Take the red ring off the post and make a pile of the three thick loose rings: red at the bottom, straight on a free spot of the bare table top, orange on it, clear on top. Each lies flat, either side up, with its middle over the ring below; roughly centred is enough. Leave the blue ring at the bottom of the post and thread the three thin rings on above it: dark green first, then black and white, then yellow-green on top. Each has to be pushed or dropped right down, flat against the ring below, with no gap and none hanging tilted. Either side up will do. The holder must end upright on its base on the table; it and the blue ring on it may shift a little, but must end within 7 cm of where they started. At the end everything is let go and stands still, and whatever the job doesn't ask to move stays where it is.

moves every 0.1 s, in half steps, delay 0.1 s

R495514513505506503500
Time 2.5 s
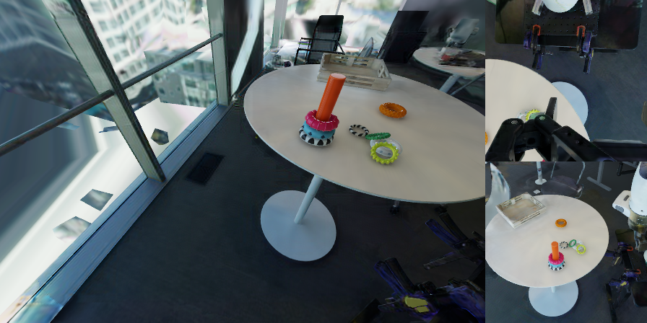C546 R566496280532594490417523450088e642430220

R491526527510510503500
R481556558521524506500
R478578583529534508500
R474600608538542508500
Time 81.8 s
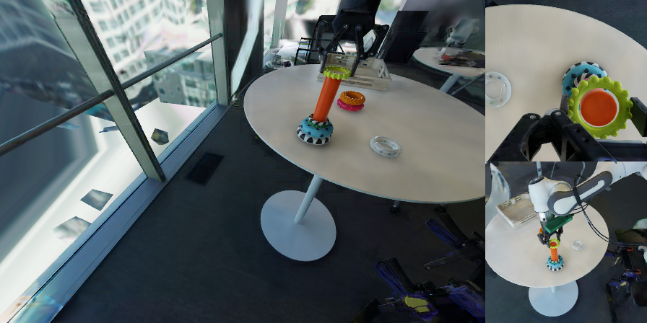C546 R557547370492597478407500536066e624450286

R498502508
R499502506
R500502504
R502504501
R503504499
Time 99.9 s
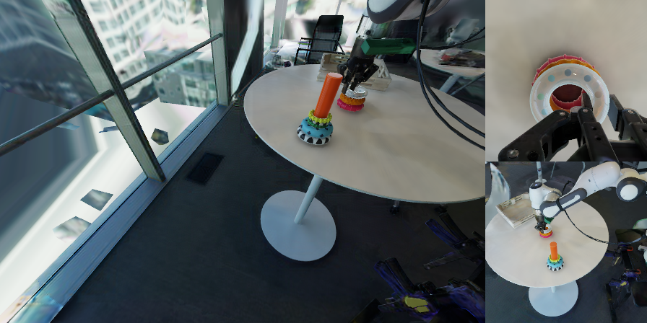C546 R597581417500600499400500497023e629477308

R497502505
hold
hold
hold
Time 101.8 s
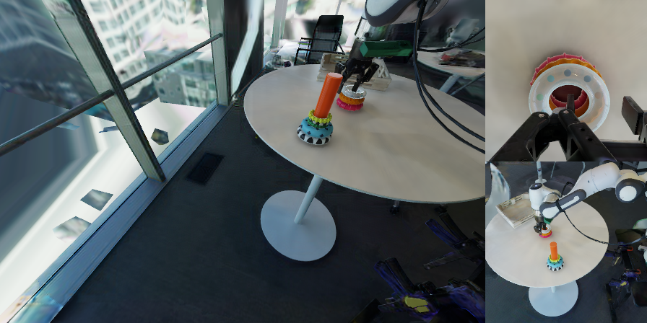C546 R597581419500600500400500496054e629478308

R499496497
R499496497
hold
hold
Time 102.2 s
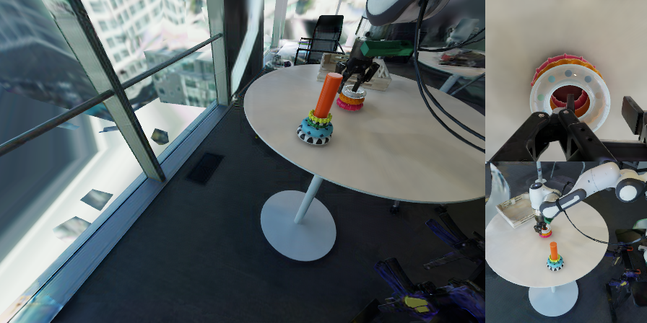C546 R597581418499600500400499496054e629478308

hold
R498484499
R498466499
R498430499
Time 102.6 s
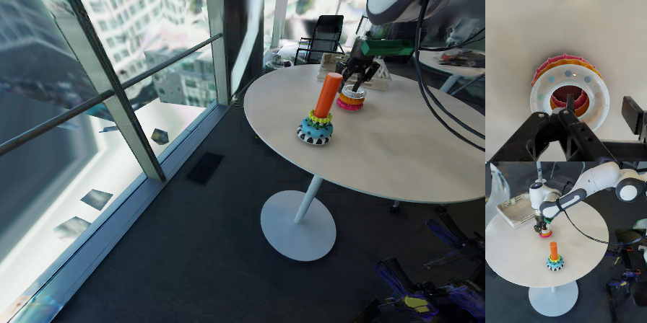C546 R597579419499600500400499496054e630476307

R500400496
R502384492
R502378492
R503394495
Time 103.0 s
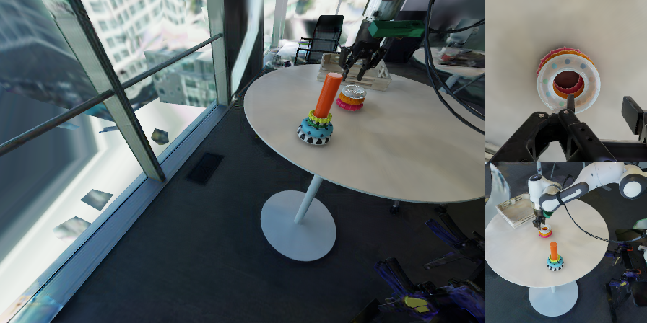C546 R597564419499600501400499496054e630471305

R502412496
R501438498
R502458501
R501478503
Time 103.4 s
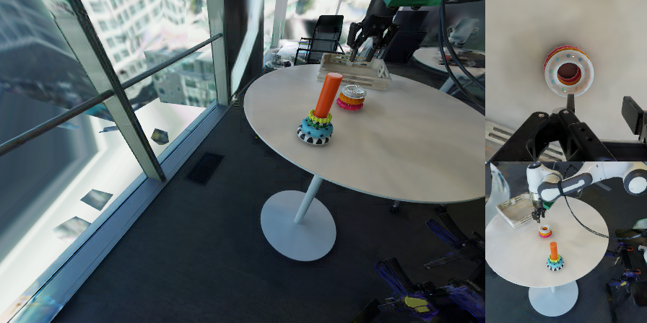C546 R597551418499600501400499496054e630466302

R501492503
hold
hold
hold
hold
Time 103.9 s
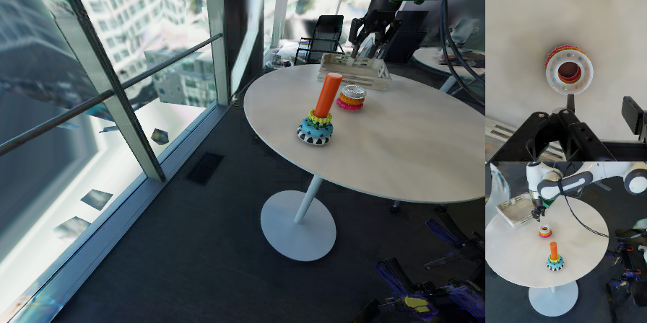C546 R597551417499600500400499496054e630466302

R499500506
R498502508
R496504507
R496506507
